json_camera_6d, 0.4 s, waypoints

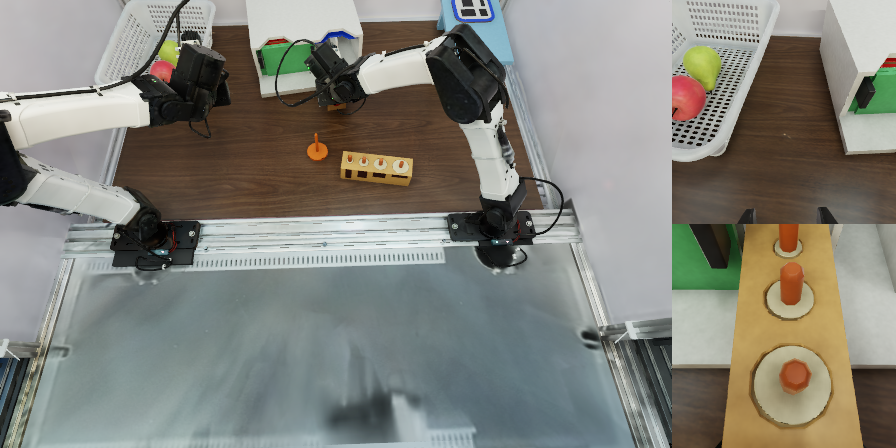R -6 -371 915, -11 -36 93, 98 -17 5, 52. L -294 -329 764, -15 -58 80, 99 -14 7, 30. Camera 746, 0 -39 -92
{"right": {"position": [-0.006, -0.371, 0.915], "rotation": [-0.141, -0.917, -0.374, 0.984, -0.172, 0.053], "gripper": 0.052}, "left": {"position": [-0.294, -0.329, 0.764], "rotation": [-0.072, -0.800, -0.596, 0.987, -0.145, 0.075], "gripper": 0.030}}

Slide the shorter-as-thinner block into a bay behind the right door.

{"right": {"position": [-0.005, -0.370, 0.929], "rotation": [-0.138, -0.917, -0.375, 0.985, -0.168, 0.047], "gripper": 0.011}, "left": {"position": [-0.294, -0.329, 0.764], "rotation": [-0.082, -0.804, -0.589, 0.985, -0.155, 0.075], "gripper": 0.030}}
